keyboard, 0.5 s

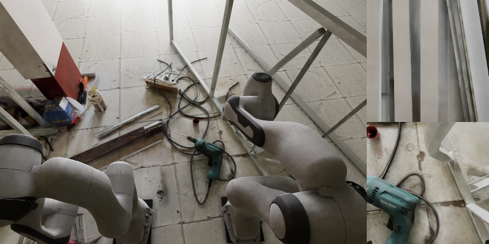R 272 814 519, -2 100 -3, 100 2 3, 78. L -552 1104 157, -1 100 0, 96 1 26, 24. Camera 1127, 1 84 54, 100 -1 0

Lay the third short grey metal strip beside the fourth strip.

L> d2 w1 x24
